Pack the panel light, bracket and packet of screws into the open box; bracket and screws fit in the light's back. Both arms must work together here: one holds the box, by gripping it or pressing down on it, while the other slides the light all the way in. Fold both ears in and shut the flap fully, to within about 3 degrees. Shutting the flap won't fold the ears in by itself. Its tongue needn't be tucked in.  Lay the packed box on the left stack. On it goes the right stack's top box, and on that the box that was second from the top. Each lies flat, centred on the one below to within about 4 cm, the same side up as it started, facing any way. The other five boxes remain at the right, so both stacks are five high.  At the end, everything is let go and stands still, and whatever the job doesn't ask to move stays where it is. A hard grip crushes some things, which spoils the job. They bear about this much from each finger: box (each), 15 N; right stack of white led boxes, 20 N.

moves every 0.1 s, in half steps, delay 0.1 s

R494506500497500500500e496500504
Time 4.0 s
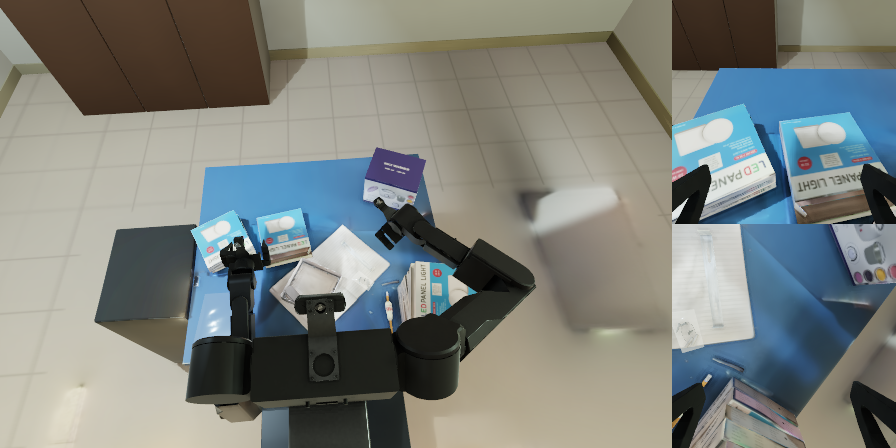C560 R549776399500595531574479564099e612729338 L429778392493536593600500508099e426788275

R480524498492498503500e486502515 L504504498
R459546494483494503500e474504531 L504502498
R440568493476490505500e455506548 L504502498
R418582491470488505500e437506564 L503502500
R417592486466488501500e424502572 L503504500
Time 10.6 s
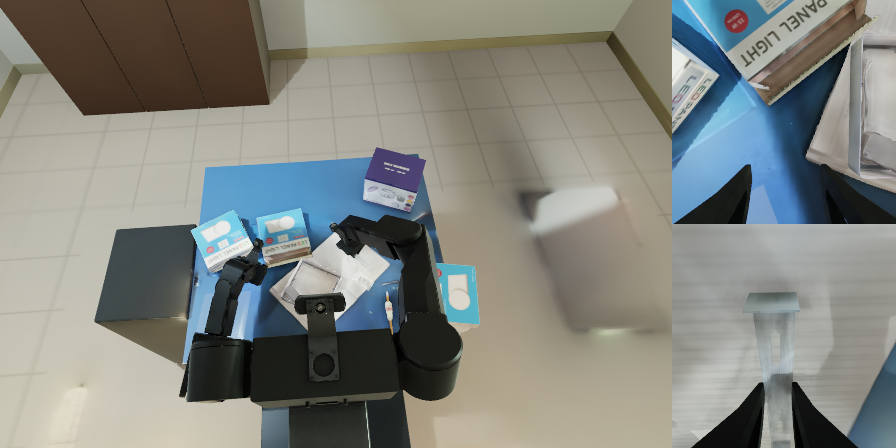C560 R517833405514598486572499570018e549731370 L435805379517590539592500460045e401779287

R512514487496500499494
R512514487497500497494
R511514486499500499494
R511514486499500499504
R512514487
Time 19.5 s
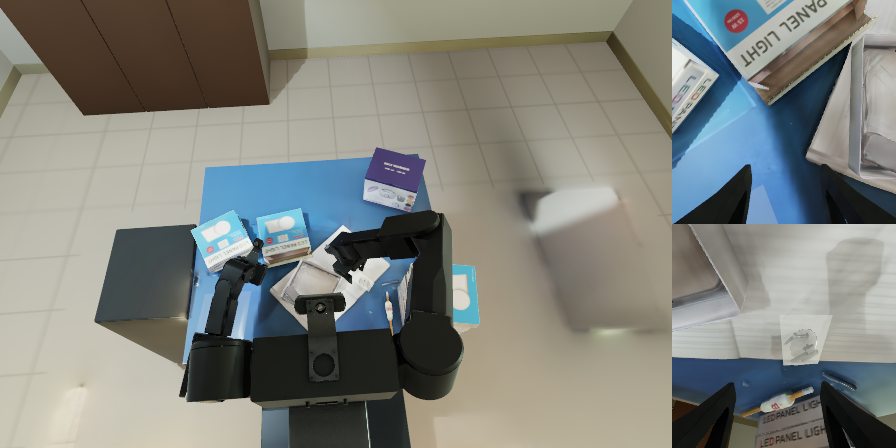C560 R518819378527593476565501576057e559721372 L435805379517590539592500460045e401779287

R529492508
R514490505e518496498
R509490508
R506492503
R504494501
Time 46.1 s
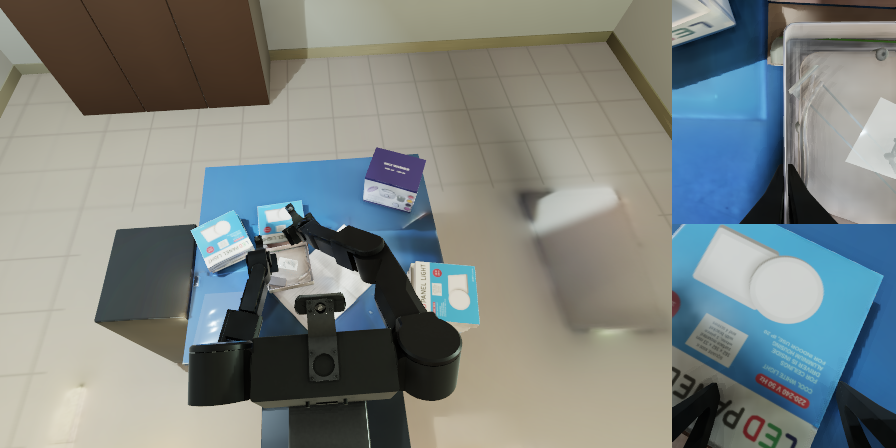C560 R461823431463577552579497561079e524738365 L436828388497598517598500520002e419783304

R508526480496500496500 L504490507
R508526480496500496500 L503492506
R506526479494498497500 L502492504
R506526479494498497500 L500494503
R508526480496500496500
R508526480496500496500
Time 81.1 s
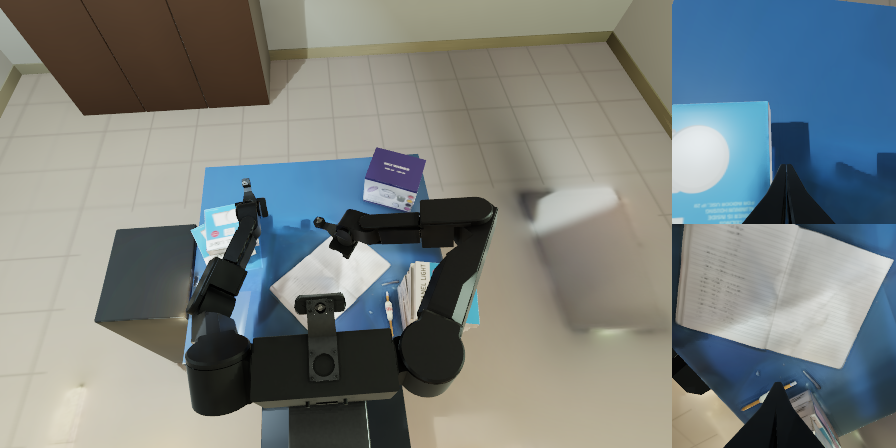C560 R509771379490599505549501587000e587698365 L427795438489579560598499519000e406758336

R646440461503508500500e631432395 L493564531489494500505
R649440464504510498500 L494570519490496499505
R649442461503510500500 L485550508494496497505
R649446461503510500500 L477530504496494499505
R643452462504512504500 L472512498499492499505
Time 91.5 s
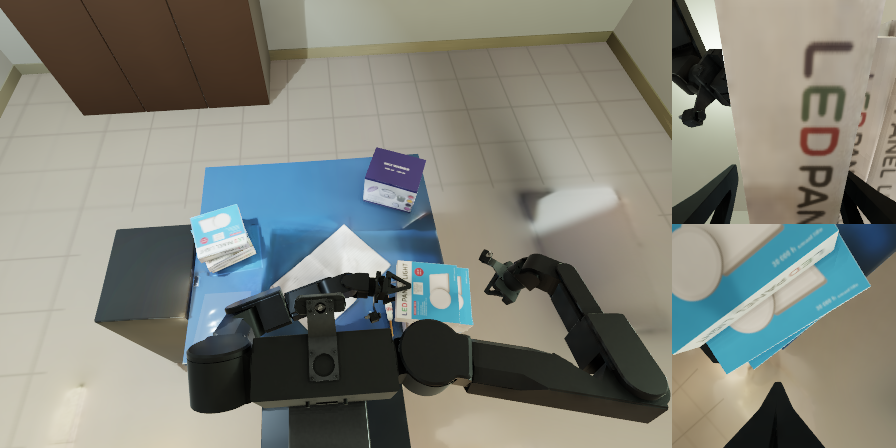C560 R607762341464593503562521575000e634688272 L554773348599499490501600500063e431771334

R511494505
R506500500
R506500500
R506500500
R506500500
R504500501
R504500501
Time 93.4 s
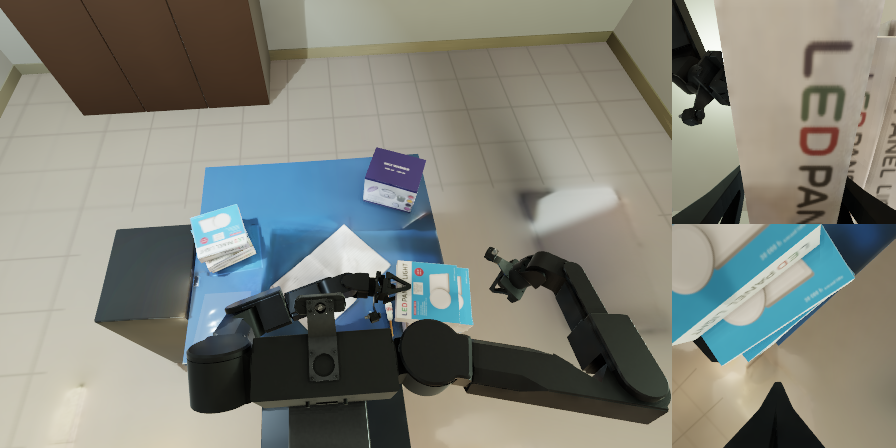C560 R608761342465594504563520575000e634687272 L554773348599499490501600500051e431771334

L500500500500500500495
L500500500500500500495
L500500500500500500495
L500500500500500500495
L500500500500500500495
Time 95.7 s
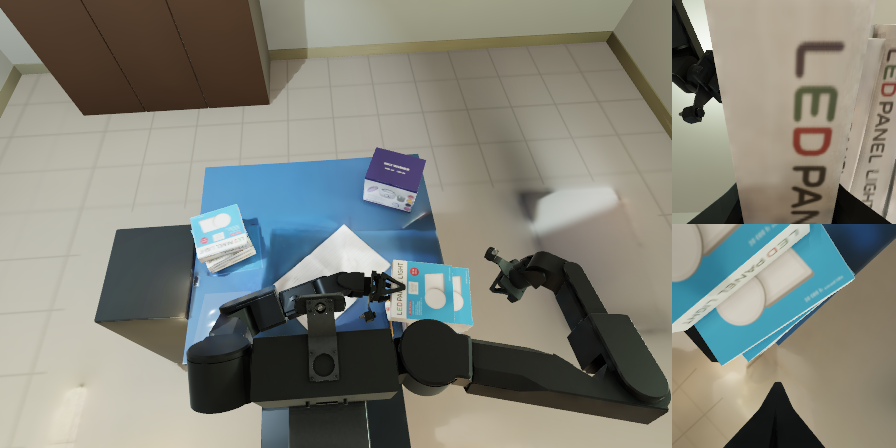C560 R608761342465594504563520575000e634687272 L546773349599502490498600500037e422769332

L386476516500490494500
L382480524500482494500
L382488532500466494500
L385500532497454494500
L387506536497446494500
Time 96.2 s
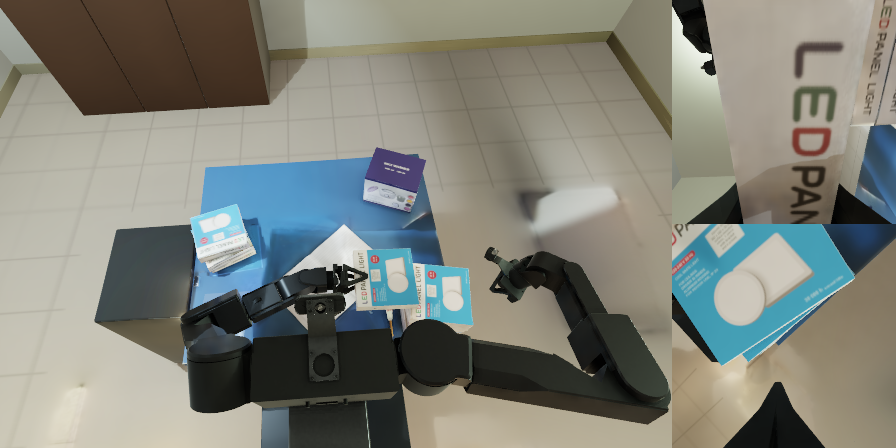C560 R608761342465594504563520575000e634687272 L517772359599502515498600500037e400765322

L388506543500440494500
L387506547501436496500
L387506547500436497500
L388506546500438497500
L390504550503438497500
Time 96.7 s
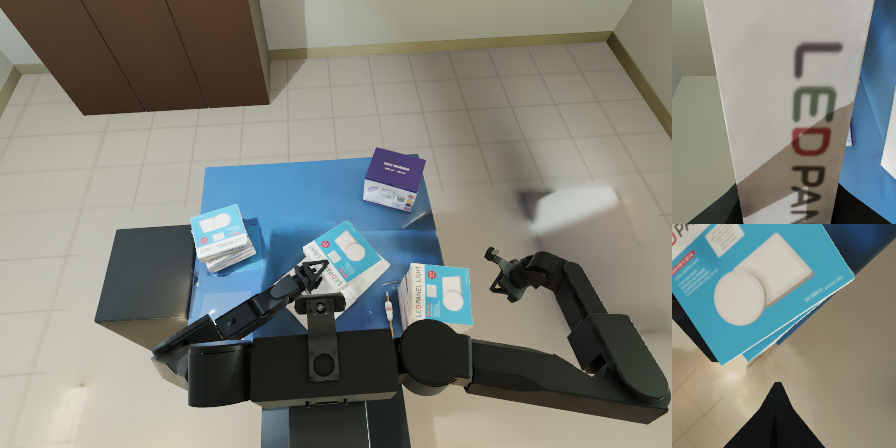C560 R608761342465594504563520575000e634687272 L488777374574502568499600499037e388765304

L388508552503436497500
L387512553500436497500
L383522555499434499500
L384522556501434499500
L391520552500438497500
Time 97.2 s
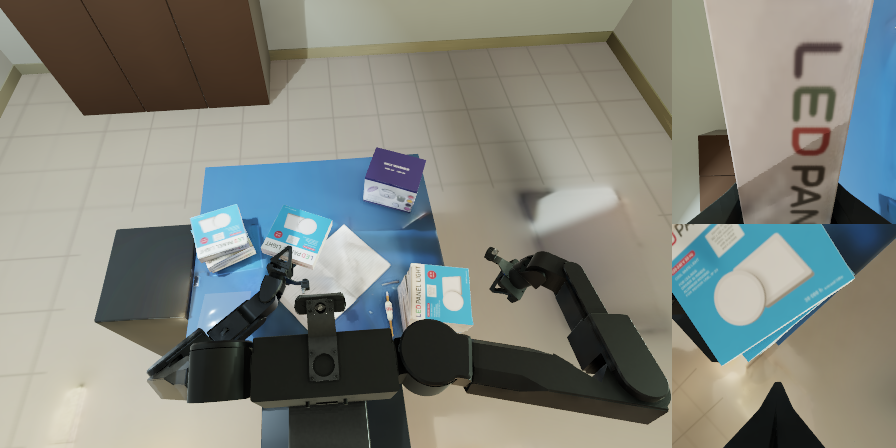C560 R608761342465594504563520575000e634687272 L458781389523500597499600500037e388768294

L390522547499442499500
L386526533500452500500e522520479
L388528523500460500500e512514476
L387536504499468499500
L388536494499476499500
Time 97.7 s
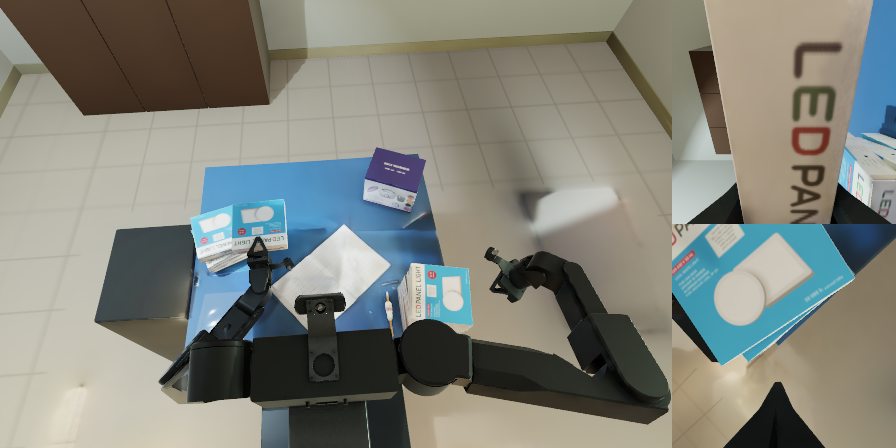C560 R608761342465594504563520575000e634687272 L434785397485499599500600501037e392772291

L385536488497480500500
L378538487497480503500
L388538488497480503500
L403542489497484500500
L430544489497488500500
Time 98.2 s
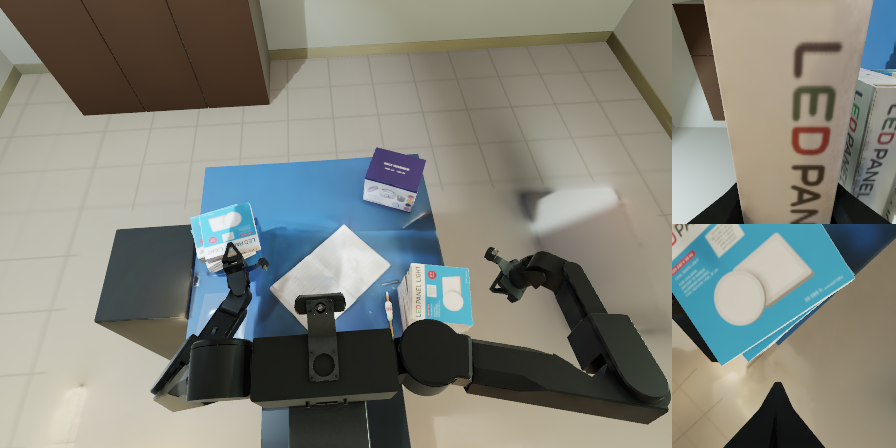C560 R608761342465594504563520575000e634687272 L410792396470499595501600501037e389770286

L445544492497490503500
L469540493
L483536492
L494524495
L498514496
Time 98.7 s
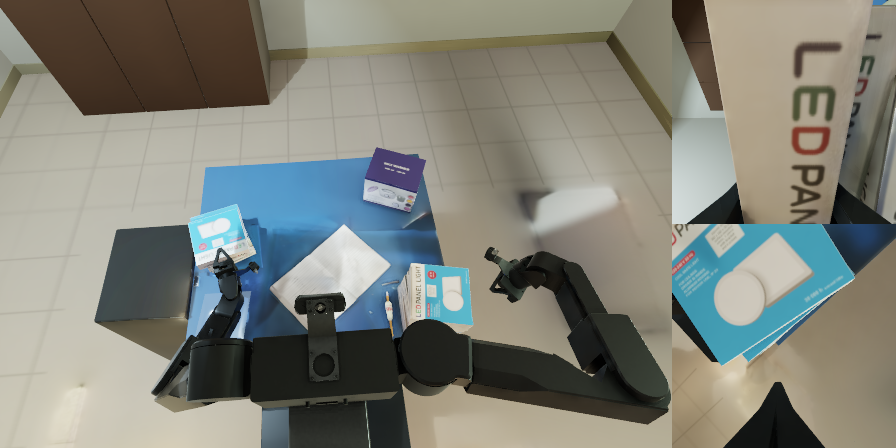C560 R608761342465594504563520575000e634687272 L401801395465500594500600500037e389771285

L497506497
L498504496
hold
hold
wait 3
L500502497499500499519
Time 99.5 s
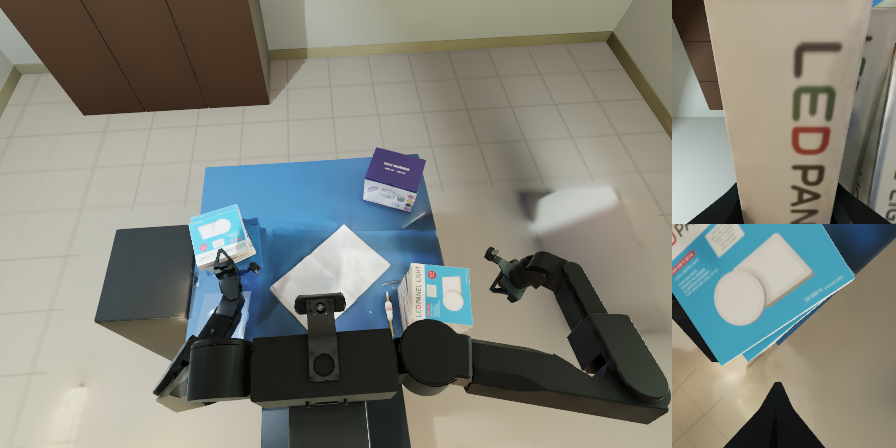C560 R608761342465594504563520575000e634687272 L401801395465500594500600500037e390771285

L499502499500500500519
L497502497500500500513
L500506497
L503504497
L503504497
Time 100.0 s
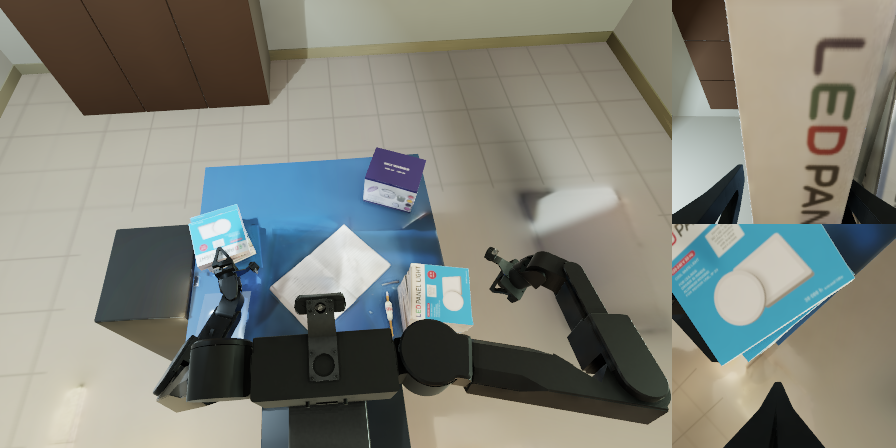C560 R608761342465594504563520575000e634687272 L401801395465499594500600501055e390771285

L501504499
L501504496
L503502494
L511502474
L516500460
L522494447
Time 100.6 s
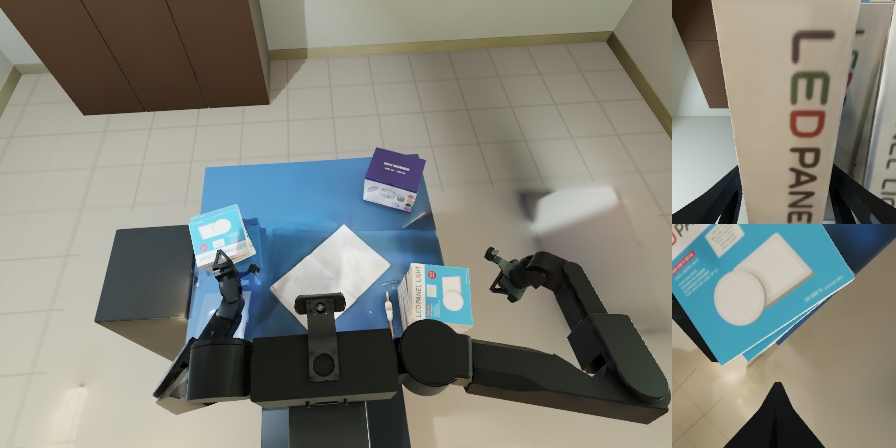C560 R608761342465594504563520575000e634687272 L402802392464500593500600500055e390771283

L525486447
L512464464
L502448483
L491444513
L485452533
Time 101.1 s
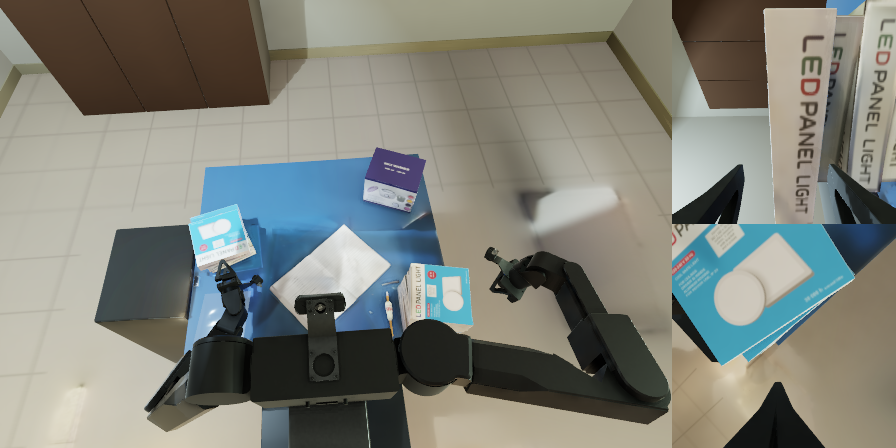C560 R608761342465594504563520575000e634687272 L405798383465501594500600499055e387770276

L479474546
L476474555
L473484552
L472494548
L473494543
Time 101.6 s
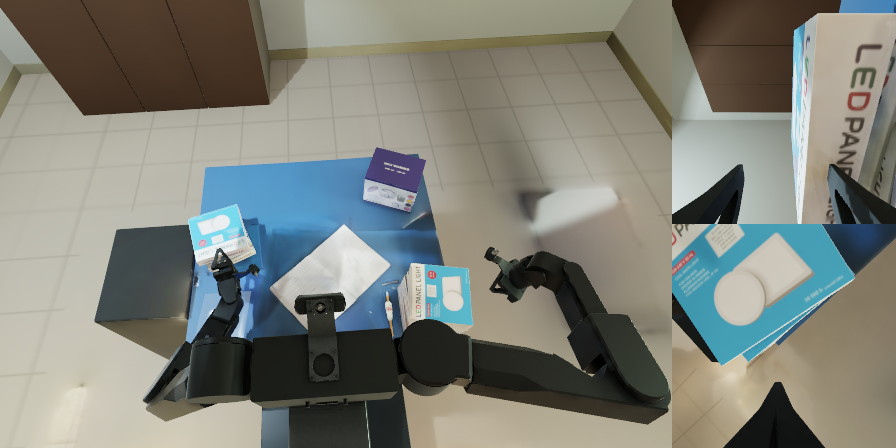C560 R608761342465594504563520575000e634687272 L403794392467499594500600501055e386769281

L477494539
L490488510
L501482484
L520474456500504497500
L542470435500510497500
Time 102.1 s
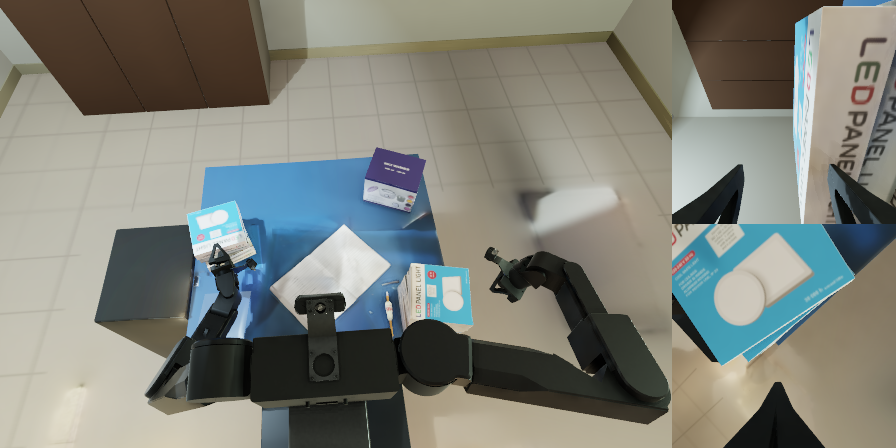C560 R608761342465594504563520575000e634687272 L402793392466500594500600500055e385767282

L572470438503530500500
L603474454503550500500
L623480462500562500500
L628484463500566500500
L629484465503566500500
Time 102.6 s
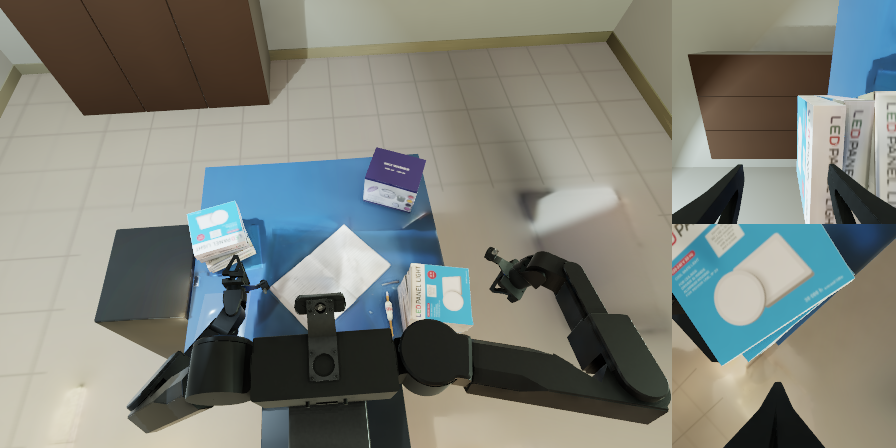C560 R608761342465594504563520575000e634687272 L426789380507500600501600500055e380763276

L626486465503564500500
L626484468501564501500
L624476473504566501500
L624474473506566500500
L622480472503564500500e513510556
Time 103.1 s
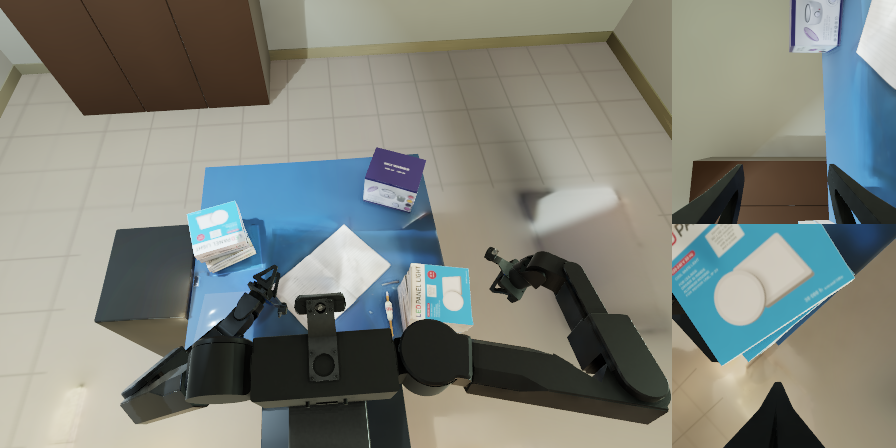C560 R608761342465594504563520575000e634687272 L456788371557500582500600499055e378761282

L625480472501564499500
L629478473503564497500
L631478475503564497500
L624484476503562497500
L621490476501562499500
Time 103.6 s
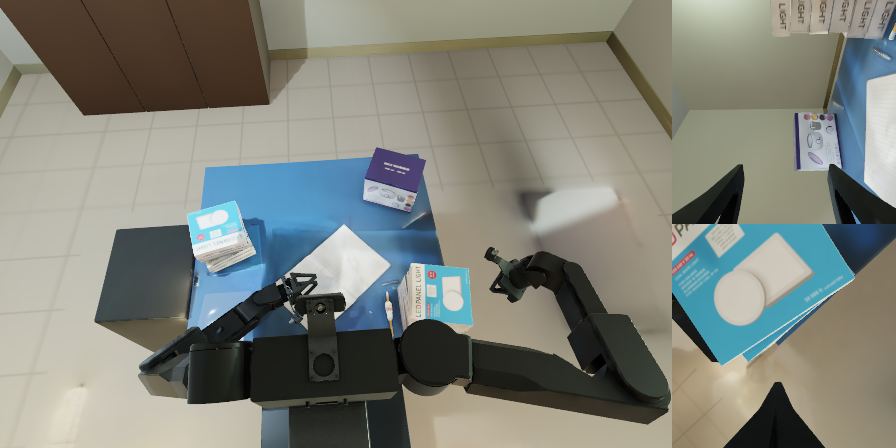C560 R608761342465594504563520575000e634687272 L491784360596500529500600501055e386764301

L622494478500562500500
L616492485500550500500
L610496491500536500500
L599500491499518501500
L592504496
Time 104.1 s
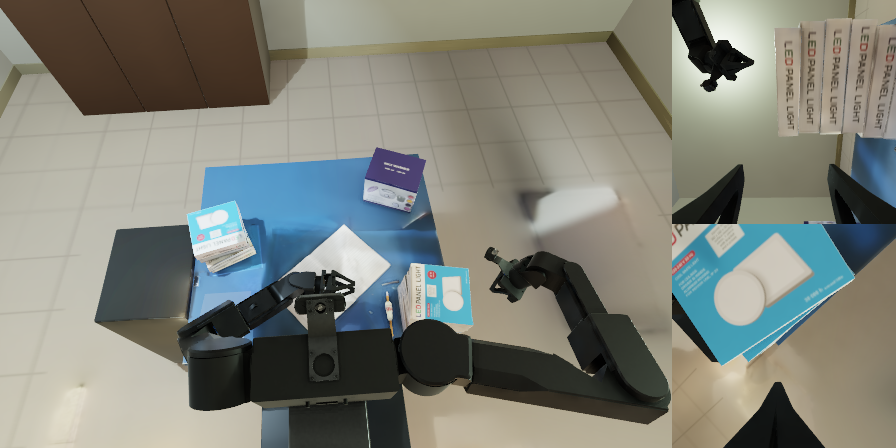C560 R608761342465594504563520575000e634687272 L519782354600499491501600500055e404770319

L585502494
L583502496
L565500501
L547500503
L519504506
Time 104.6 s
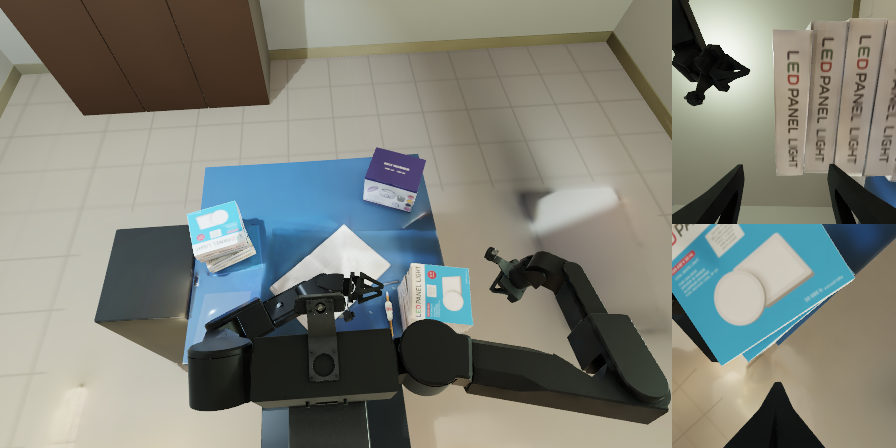C560 R608761342465594504563520575000e634687272 L536782352600498490502600499055e418774324

L504506507
L499502507
L499502507
L500502508
L499502507
L500500506
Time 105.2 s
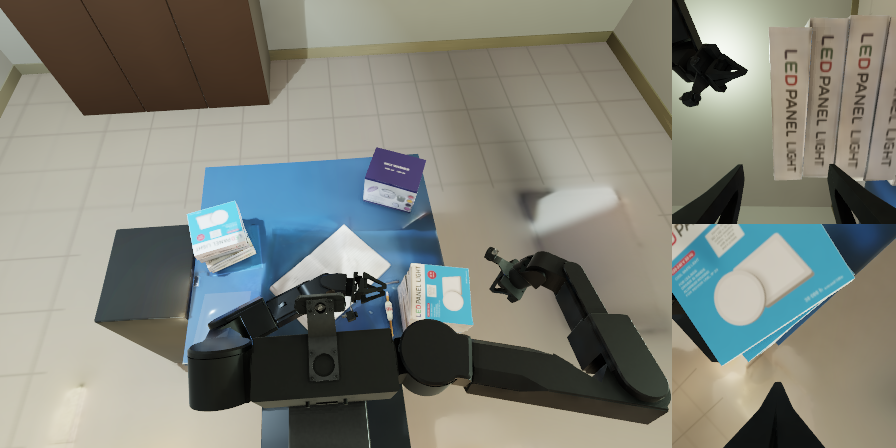C560 R608761342465594504563520575000e634687272 L538782352600499490501600499055e420774325

hold
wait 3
R500512500 L499500501500502500508
R499522501 L500500500500502500508
R499548501 L500502503500500500506
R497568506 L500500500
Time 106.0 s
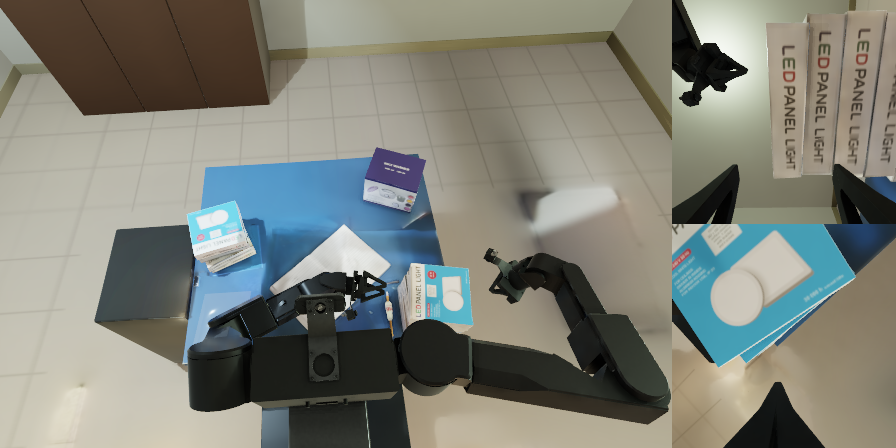C560 R608763342465594505563519575000e634688273 L537783353599500490500600500062e420773326

R495578509 L501500499
R493578507 L504498498
R493572502 L515498495
R492562500 L524498495
R482542502 L535500492
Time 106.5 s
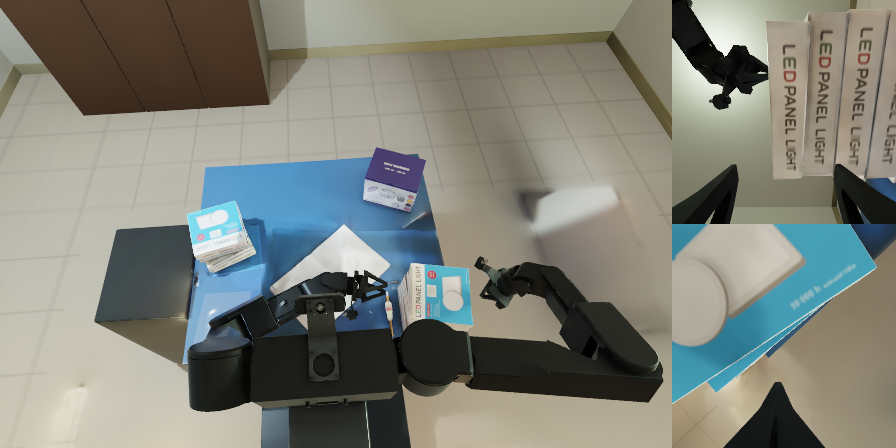C560 R607781344465594505564520575000e635689283 L540782352599500490500600500063e422774326

R475528501 L541502492
R462514500 L544502492
R450508497 L544502492
R442504500500494503500 L537502493
R441502499499494504500 L532504495
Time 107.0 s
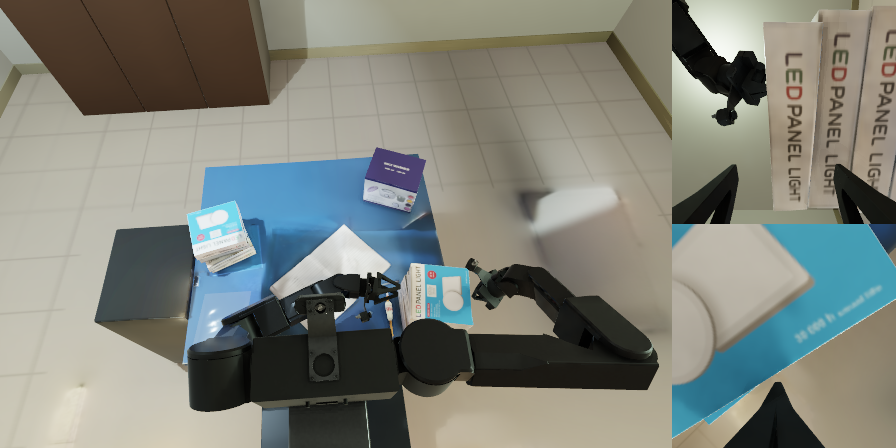C560 R602785345467594506565518573000e635689288 L549782351599499490501600500063e429775327

R440502496497494503500 L525504496
R436502498497494503500 L524504498
R440500496497494506500 L518502498
R447500495497492506500 L513502498
R477494492497494503500 L506502500
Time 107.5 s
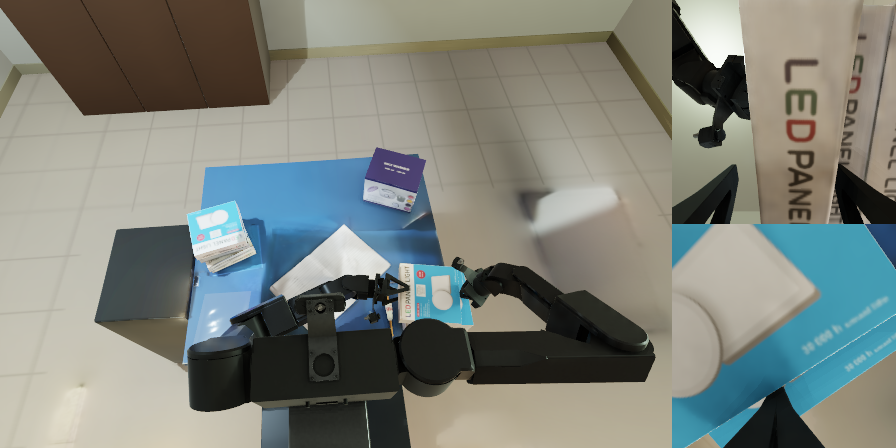C560 R592785347466594506565518574000e635690291 L555782350599499490501600500063e434775328

R497490492
R527474495
R552458500
R579442506504508498500
R585434509507510498500
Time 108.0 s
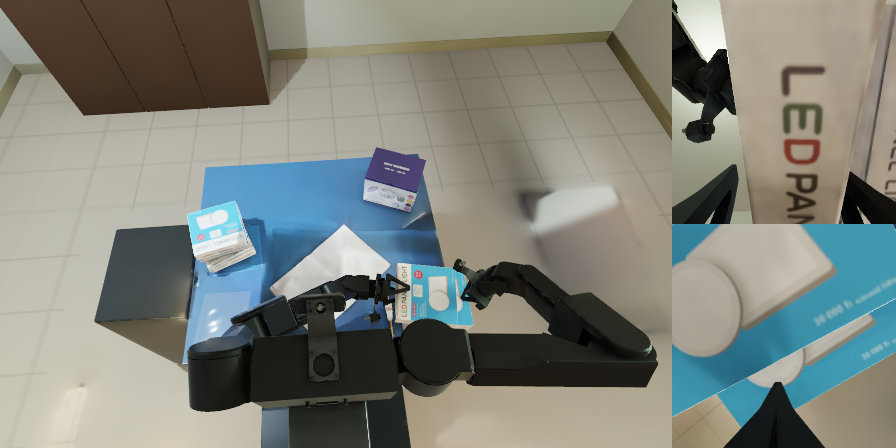C560 R596780343464593500560523577000e635689288 L555782350599500490500600500063e435775328

R565444512507508498500e497484456
R549458513507508498500e498486473
R525484499
R513494498
R507496498
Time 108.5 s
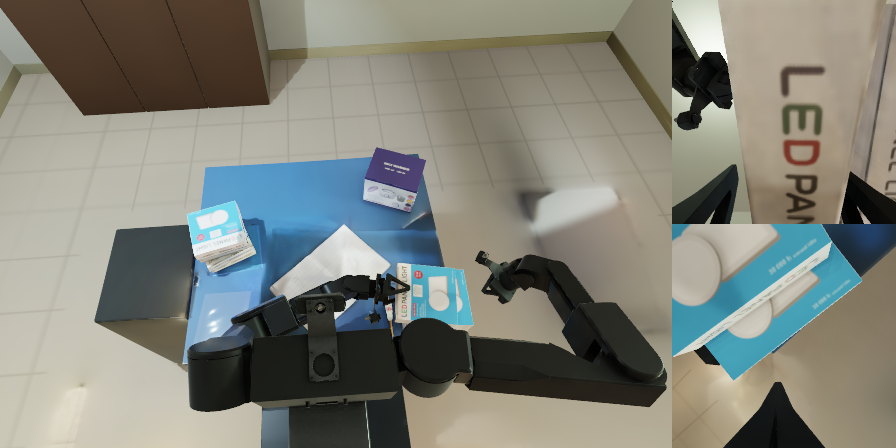C560 R606770344465594504562520576000e635687280 L555783350599500490500600500063e435775328

R507498498
R507498498
R507498498
R504498498
hold
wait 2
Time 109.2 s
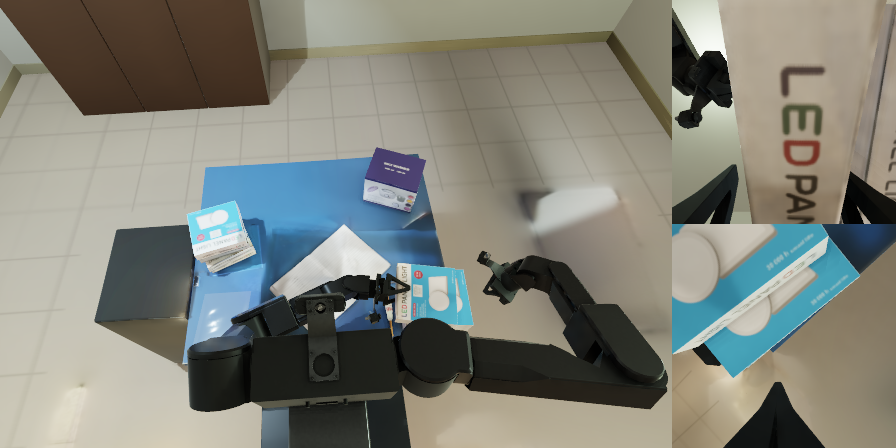C560 R607770344466594504563520575000e635687279 L555783350599500490500600500063e435775328

L500500500500498500495
L500500500500498500495
L500498497499500499495
L500498497499500499495
L500500497499500499495
L500500497499500499495
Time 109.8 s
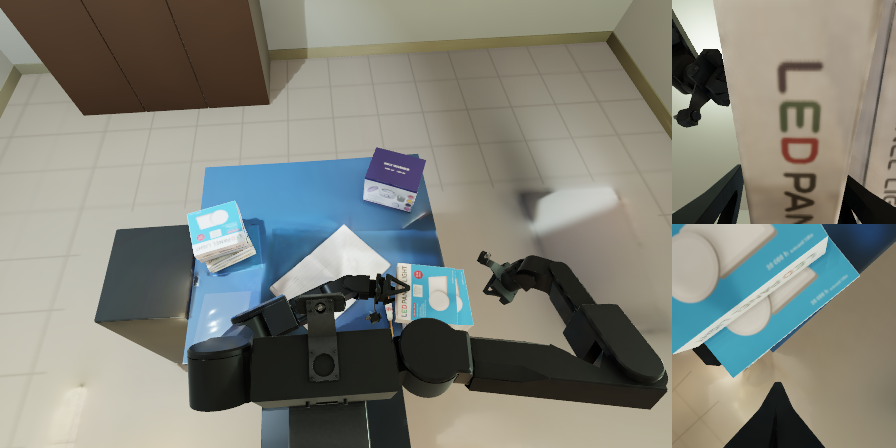C560 R607770344466594504563520575000e635687279 L555783350600500490500600500054e435775328

L500498500499500499495
L499500499499500499495
L500500500500500500495
L500502500500500500495
L500500500500500500495
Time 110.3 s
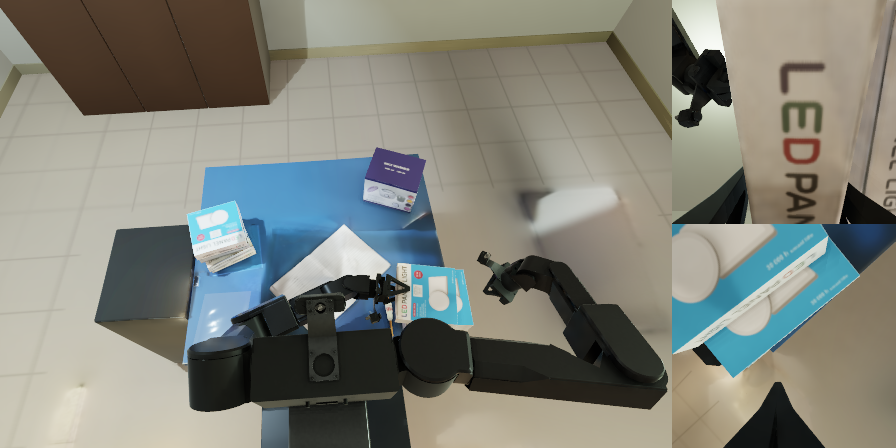C560 R607770344466594504563520575000e635687279 L555782350600500490500600500045e435775328

L500502500500500500495
L500500500500500500495
L500500500500500500495
L500500500500500500495
hold
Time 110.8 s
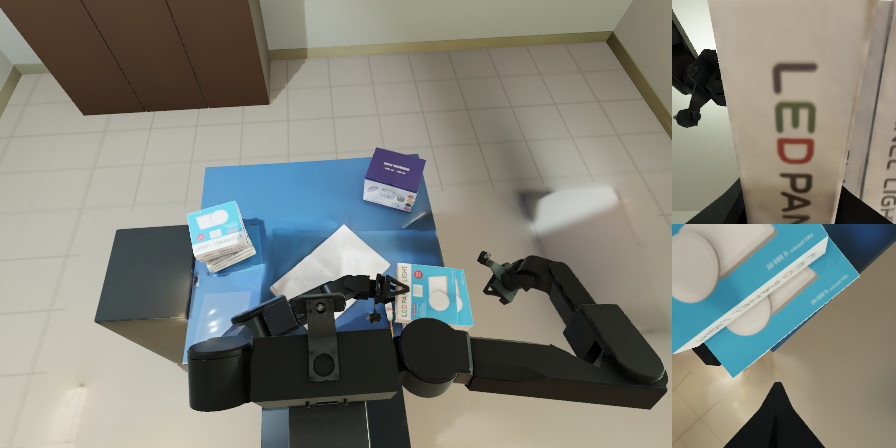C560 R607770344466594504563520575000e635687279 L555783350600500490500600500037e435775328

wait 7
L500498500
L499498499
L496492499
L492488500
L473480502
L456470503
L421470511
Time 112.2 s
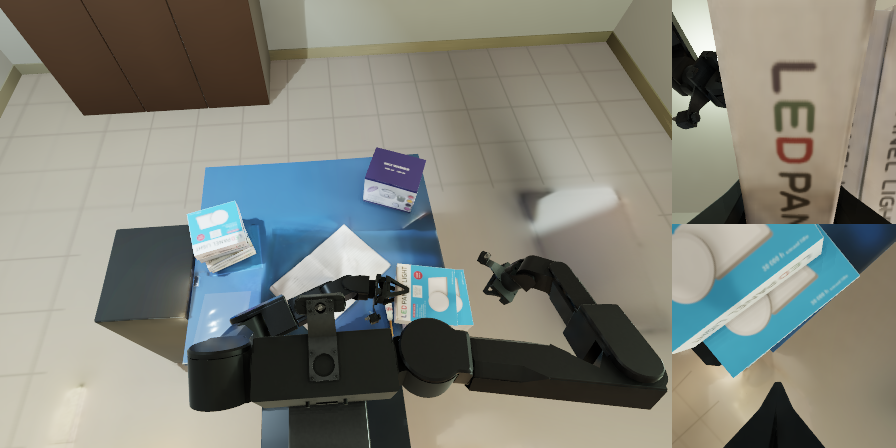C560 R607770344466594504563520575000e635687279 L553782349599502490498600499037e432775327

L402468517
L386470525504490496500
L382470529504482496500
L379472535503468494500
L382478538503458494500
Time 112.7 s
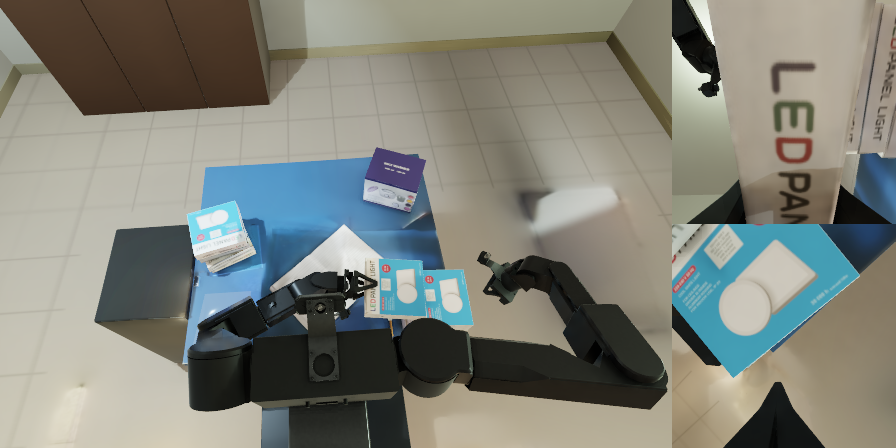C560 R607770344466594504563520575000e635687279 L525781356600502503498600500037e409772319

L383478543501446496500
L383478552503438497500
L383474552504438496500
L384474550506438497500
L383476552507436498500
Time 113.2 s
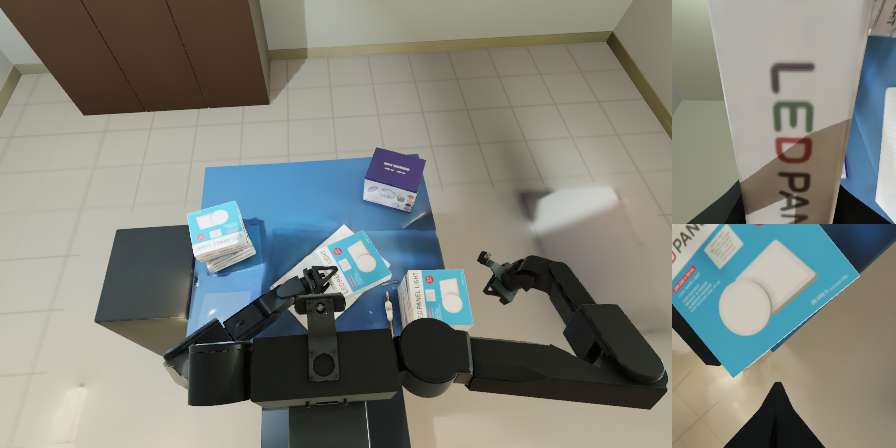C560 R607770344466594504563520575000e635687279 L498781369586502551499600497037e393770303

L386474552506438497500
L383476555506436497500
L382476556506436500500
L383476555506436500500
L384476556506436500500
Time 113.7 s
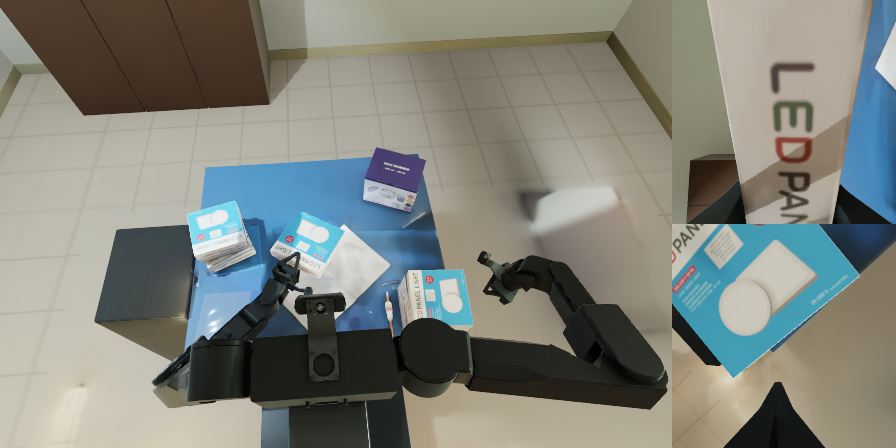C560 R607770344466594504563520575000e635687279 L467782383542503591499600497037e390771289

L389476554507440498500
L391482552507444498500
L384494539504450501500
L382500529503458503500
L384504512501470501500
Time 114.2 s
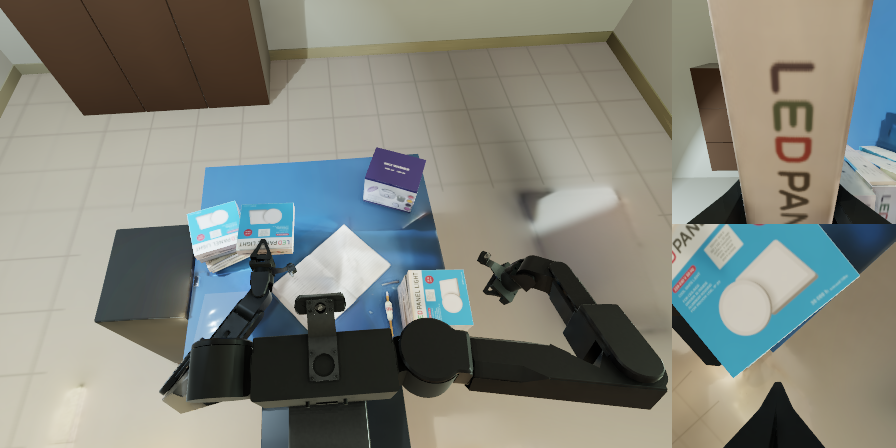C560 R607770344466594504563520575000e635687279 L439781393494501600501600499037e393774285

L384506504503476500500
L380508497501478501500
L373510498500478503500
L388510499502482504500
L402514499502484504500
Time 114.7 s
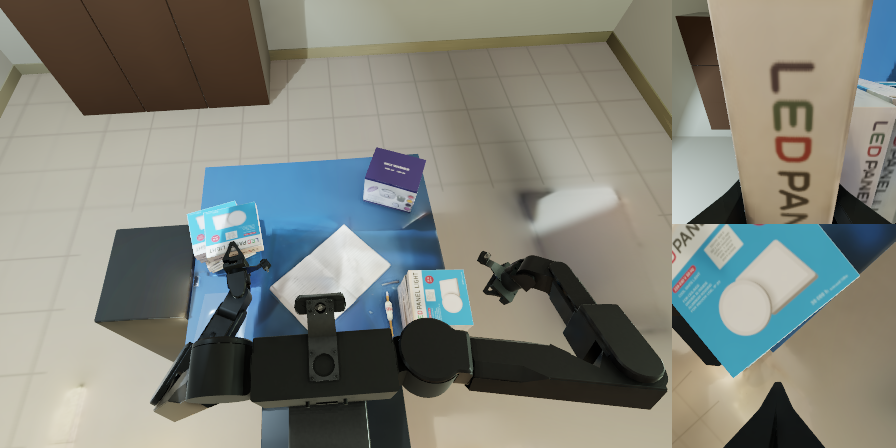C560 R607770344466594504563520575000e635687279 L411785393473501596501600499037e389771279

L429522499501488501500
L448526500501492501500
L469524504
L482520505
L490508505
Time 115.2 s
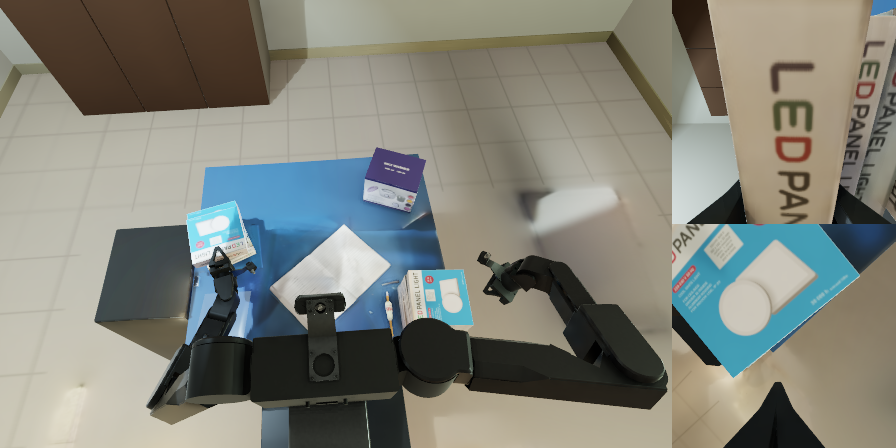C560 R607770344466594504563520575000e635687279 L401792392468500595500600500037e388770278

L495504506
L495500506
L495498506
L495496506
L495496506
L496496504
L496496504
L496496504
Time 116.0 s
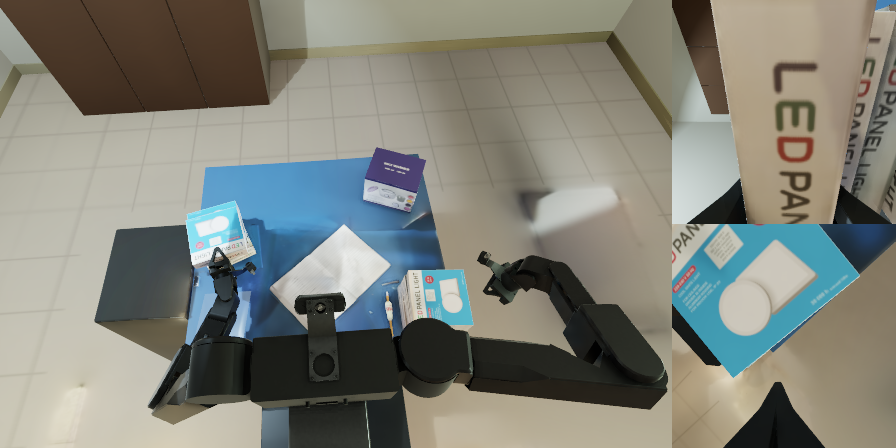C560 R607770344466594504563520575000e635687279 L401792392468500595501600500037e388770278

L497496503
L499496501
hold
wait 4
R501500501500500500540 L501498501500500500519
R500500500500500500540 L500498500500500500519
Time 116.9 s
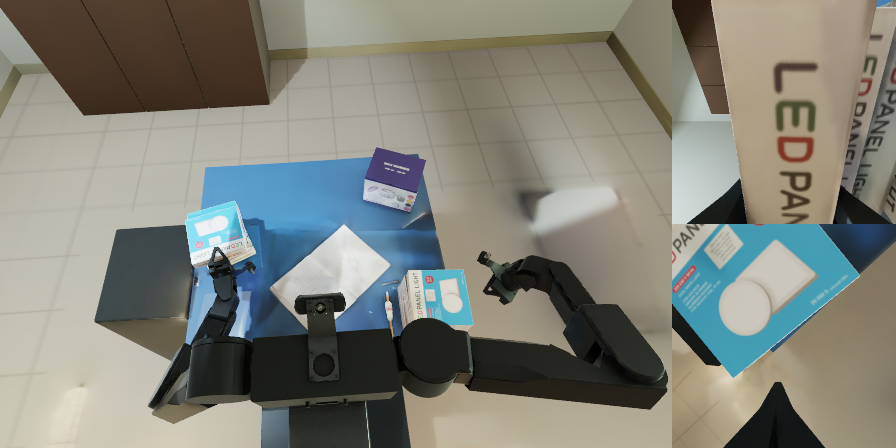C560 R607770344466594504563520575004e635687279 L400792393468500595501600500040e388770278

R501500501500500500540 L501500501500500500513
R500500500500500500521 L503504497
R501500501500500500508 L503504497
L503504497
L501504499
